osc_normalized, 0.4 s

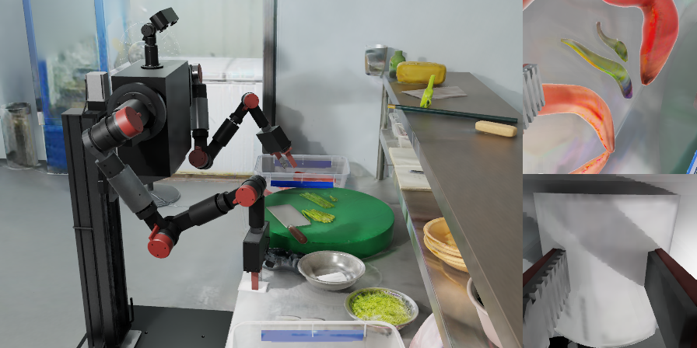R 355 -311 16, 0 1 -100, -10 -99 -1, 35. L 397 396 123, 53 0 -85, 50 -81 32, 70. Camera 527 -1774 875, -10 93 -34, 99 11 0

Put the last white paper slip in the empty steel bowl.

[-0.154, 0.048, 0.022, 0.008, -0.002, 0.180, 0.02, 0.000, 0.000, 0.000, 0.000, 0.000, 0.000, -1.00]
